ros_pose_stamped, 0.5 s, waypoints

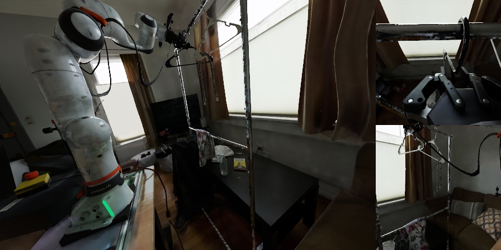R 595 367 1092, 90 7 -42, 7 -100 -1, 41. Camera 265 -470 711, 25 94 -23, 94 -29 -18
pose: {position: {x: 0.5948, y: 0.3669, z: 1.0916}, orientation: {x: -0.842, y: -0.029, z: -0.538, w: 0.021}}
gripper: {position: 0.0408}

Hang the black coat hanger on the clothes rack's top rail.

pose: {position: {x: 0.5835, y: 0.3650, z: 1.0949}, orientation: {x: -0.843, y: -0.030, z: -0.536, w: 0.018}}
gripper: {position: 0.0803}
